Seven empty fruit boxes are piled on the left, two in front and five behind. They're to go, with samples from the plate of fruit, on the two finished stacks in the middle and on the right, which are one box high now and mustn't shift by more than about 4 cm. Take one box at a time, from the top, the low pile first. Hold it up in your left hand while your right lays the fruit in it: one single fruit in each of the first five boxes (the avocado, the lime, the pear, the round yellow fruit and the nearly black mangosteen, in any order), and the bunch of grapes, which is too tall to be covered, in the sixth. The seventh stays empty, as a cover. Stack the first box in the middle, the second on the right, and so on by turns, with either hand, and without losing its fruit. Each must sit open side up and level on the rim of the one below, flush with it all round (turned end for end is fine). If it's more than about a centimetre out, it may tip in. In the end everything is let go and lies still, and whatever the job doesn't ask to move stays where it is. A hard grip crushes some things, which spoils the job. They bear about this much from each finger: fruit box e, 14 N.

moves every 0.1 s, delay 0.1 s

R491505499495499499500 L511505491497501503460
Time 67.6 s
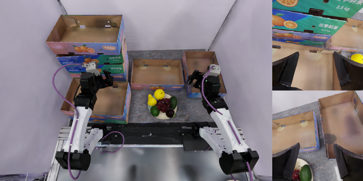C561 R589679372508531595596522484085 L447670369512539591597476497085

R483509499490497499500 L521511481494502505460
R480510499489497498500 L525513478492502506463
R480508500488498498500 L522514474491500507490
R481506499488500498500 L518515474490497509494
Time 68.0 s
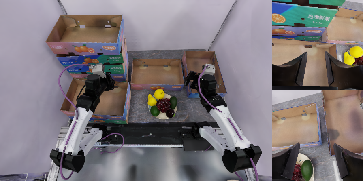C561 R584684372504540592597519488085 L455673365517544588598480491040

R479505498487500498500 L519515472489496510500
R485503499491501499500 L513508479492496508500
R484506498490502499500 L510504482494494507500
R482509497488502498500 L511504482494493508500
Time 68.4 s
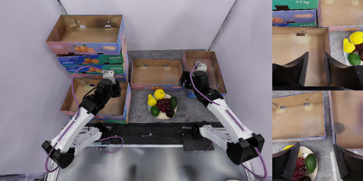C561 R576688371501552585598515490085 L464679355517555582598488487036

R474507498487500498500 L520506476493495509500
R480503500491501499500 L514502482495495506500
R479509498488501498500 L508501485495493506500
R475512496486501497500 L506502486496492505500
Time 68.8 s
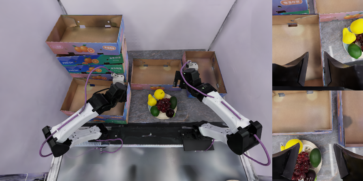C561 R568693371499564577599512492085 L473685348514565575599497485036

R470508498487500497500 L511497485497494504500
R467513497485499497500 L508496489498495503500
R469516495483499497500 L499495496500494502500
R472513496485500497500 L494491501502494500500
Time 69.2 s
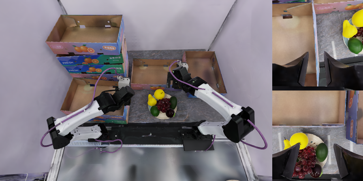C561 R557698370498575566600508495085 L477688343510570571599501485036

R470513495484499497500 L495489503503495500500
R470512493484498498500 L496489504503496500500
R471511493484498498500 L496489504503496500500
R478508493488498499500 L497489504503497500500
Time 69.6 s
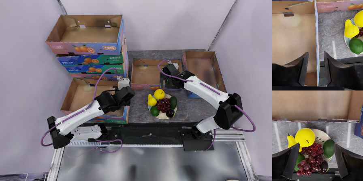C561 R548703370499585553600503497085 L476688343508570571599502488036

R483507491489499499500 L498491503503497500500
R486505491491499499500 L498495502
R485503494491499499500 L499499501
R486503495492499499500 L499500500
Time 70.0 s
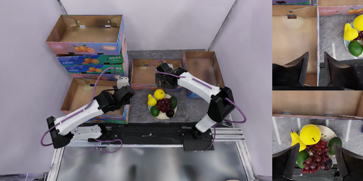C561 R542706369499590544600502498085 L476685344506568573600501490036

R489503495493499499500
R490502494494499499500
R491502494494499499500
R490501495494499499500
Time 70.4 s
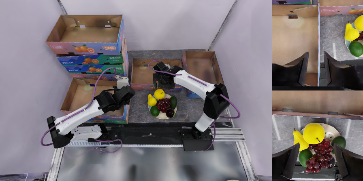C561 R539708369499592539600501500085 L475685344505568573600502491036

R491501495495499499500
R494500495496500499500
R497499495
R498497496
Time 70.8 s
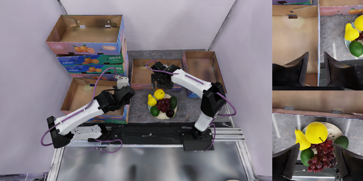C561 R537709369499594535600501501085 L476685344505568573600502491036

R498497497
R498497498
R498497498
R499498498
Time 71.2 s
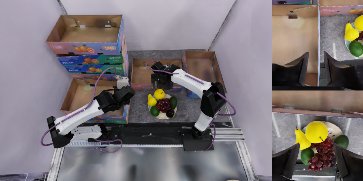C561 R537708368499594535600501500085 L476685344505568573600502491036

R500499498
hold
hold
hold
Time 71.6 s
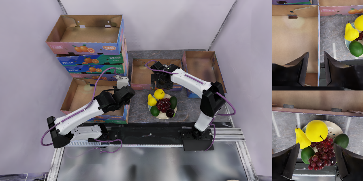C561 R536708368500594534600500500085 L476685344505568573600502491036

hold
R500515498 L500509501
R500529495 L500519503
R500533494 L500522503
R501540497 L499534504
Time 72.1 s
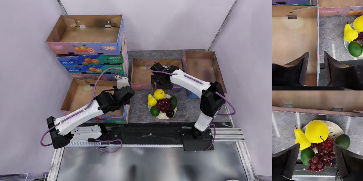C561 R537712366500594533600500500085 L476686344506568573600501491036

R498539505503501502500 L500538506
R497544510503501502500 L501542507
R498546512503501502500 L502542507
R498536512503501502500 L503531506
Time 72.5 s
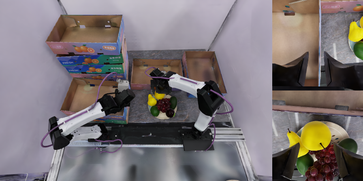C561 R537724365501595532600499501085 L475696345505568573600503491036

R499525511504501502500 L503522505
R500513509503500502500 L503513503
R502507507503500501500 L501511502
R504506504 L499512500
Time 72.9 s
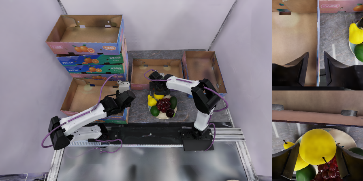C561 R535730368499594534600501501085 L476699346506567574600500491036

R506506502 L497513499
R507507501500500499460 L497514499498501502464
R507507501500500499460 L496514499498501502464
R507506501500501499460 L497510499498501502478
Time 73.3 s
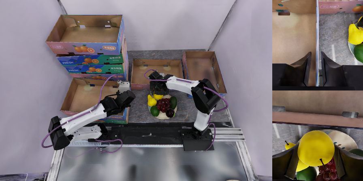C561 R534730368498594535600502501076 L477700347507567574600500491013

R507505500500500499460 L497505499
R506504500500500499460 L497496499
R506503500500500499460 L497488499
R505492498 L497485499
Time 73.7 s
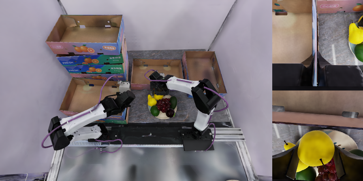C561 R535731368498594535600502501075 L477700347507567574600500490004

R505482496 L497483499
R505467494 L497488500
R505453492 L496493499
R504450493 L497495500
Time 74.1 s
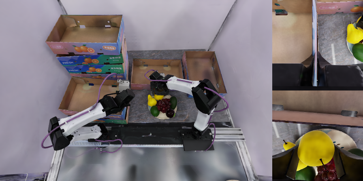C561 R535729367499594534600501501075 L477697346508568573599500490004

R502444494 L498495500
R502445495 L498494501
R502446495 L499494501
R502454495 L499495501
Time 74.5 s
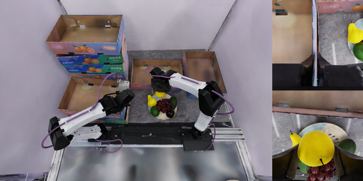C561 R536717367499594534600501501075 L476697346507568573599501490004

R503459494 L498498501
R503463494 L498500500
R502465495
R501466497
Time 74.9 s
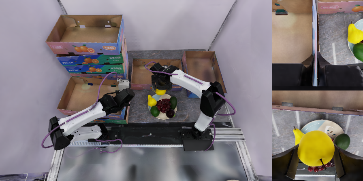C561 R536709367500594533600500501075 L476696346506568573600501490004

R501470496
R502472496
R501473496
R500473497
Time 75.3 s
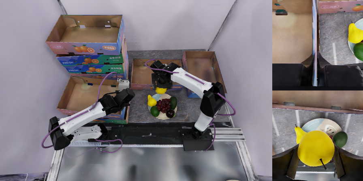C561 R536705366500595533600500501075 L476696346506569573599502490004

R500473497503501501490
R500475498503501501490
R500479497502501501490
R500482497502501501490
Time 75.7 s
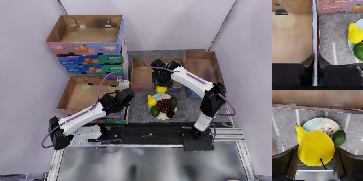C561 R537702366500595533600499501075 L476696346506569573599502490004

R500483498503501501490
R499484498503501502490
R499484499503501502490
R499485499503501502490
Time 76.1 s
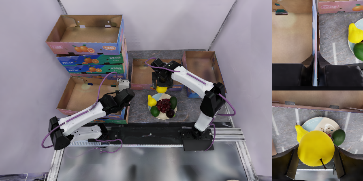C561 R537701366501595532600499501075 L476696346506569573599502490004

R499487499503501502490
R499492499
R499497499
hold
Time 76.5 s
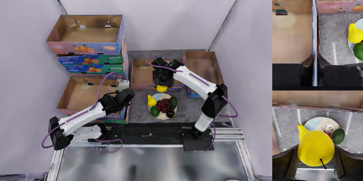C561 R537697366499594535600501500075 L476696346506569573599502490004

R500503500
R500503501
R500503501
R500502501
R500503501
R500502501
R499502501
R500502501
R500495498501495500490 L511493497501501498498
R500488495502491500490 L521487493501502497498
R500482493503487501490 L532484486501505497497
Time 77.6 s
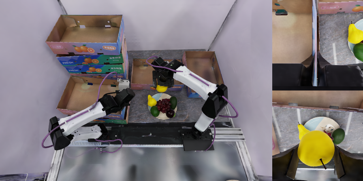C561 R537697366499594535600501500075 L477695346507568573599501489004

R500476491504485502490 L536488479500506498498
R500476491503487502490 L524496481499503500498
R499475490503486502490 L520497479498503501498
R498476488502484502490 L519495477498503501498
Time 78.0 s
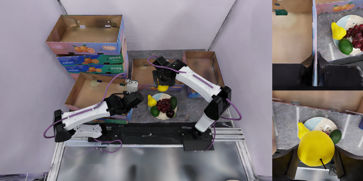C561 R537692365496592539600501510075 L490690341517566573598498479004

R498478487502484502490 L519493476499504501497
R498475486502483503490 L522494471499506502498
R498473486502483503490 L520496470499506503498
R497474487502483503490 L519497470499506503498
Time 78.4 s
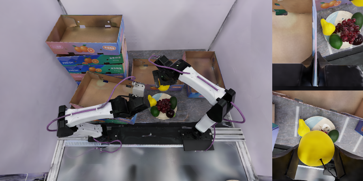C561 R537687363491591540598500521074 L499686334523565572596497471004

R497475486502483503490 L519498468499507503498
R498476486502482503490 L517499467499508503498
R498477486502483503490 L514499469499507503498
R498475486502483503490 L514500467499508503498
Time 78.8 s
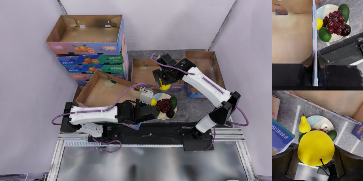C561 R537682362485590541595501532074 L508684325530566569592498462004

R497474486502483503490 L514501466499508503497
R497476487501484503490 L512502468500508503498
R497479487501484502490 L512503466500509503498
R497481486501485502490 L512503466500510503498
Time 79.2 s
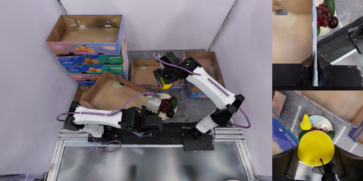C561 R537675360479588542590501544074 L516683312540566564586497449004

R498484487500487502490 L510502470500509503498
R497481487501486502490 L511502469500511502498
R498479487501486503490 L513503468500513502498
R497477486501485503490 L514503468500518502497
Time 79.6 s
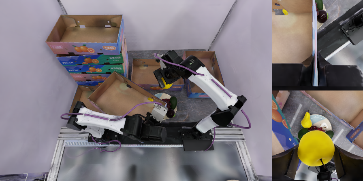C561 R537671358475588541585500552074 L521683302546566559580498440004

R497477486501485503490 L517503469500521502498
R497480486500486502490 L516503476499524502498
R497483487500487502490 L515505480499526502498
R497487488499488502490 L511507485499528503498
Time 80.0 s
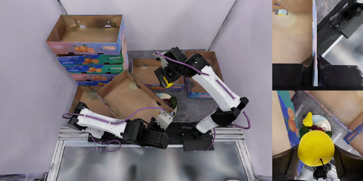C561 R537665357470586540580500560074 L527682294556565551568499427004

R497490489498489501490 L507509489499530503498
R496491491498490501490 L504507495498530502498
R496492492498491501490 L504504497498531501498
R495496493498492501490 L503503497498532500498
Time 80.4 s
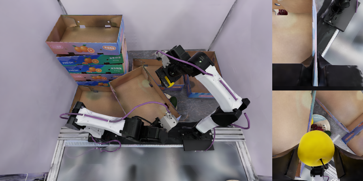C561 R537661355467586540576499565074 L530683293565566537549501413004

R495499494497493501490 L502504496498532500498
R495499495497493501490 L499504497498532500498
R494499496498494501490 L497503498498533500498
R495499497498494502490 L496502498497532500498
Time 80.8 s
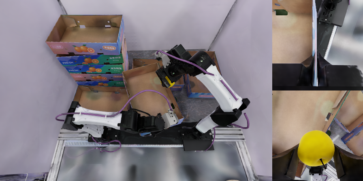C561 R537660354467586538574499567074 L530683296571568521527501404004

R495501497498495502490 L495502497497531499498
R495501497498495502490 L493502496497530499498
R496501498498496501490 L491502495497529498498
R497501499499497501490 L492501492497524498498
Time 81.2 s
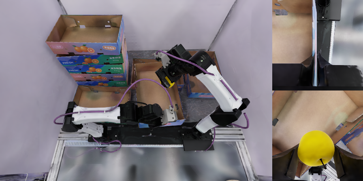C561 R537660354465586536572500569074 L530683300572569506508501400004

R498501500 L491502491496522499498
L490503490496520499498
L489503492496518500498
R501501501 L489502494496517500498
